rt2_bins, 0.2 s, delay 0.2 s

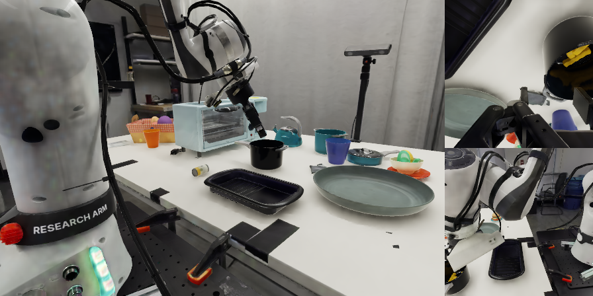R 543 65 132, 32 -35 -88, 75 66 1, 54. Camera -65 -387 286, 67 70 -26, 71 -70 -4

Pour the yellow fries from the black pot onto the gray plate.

0 128 128 128 128 128 128 98
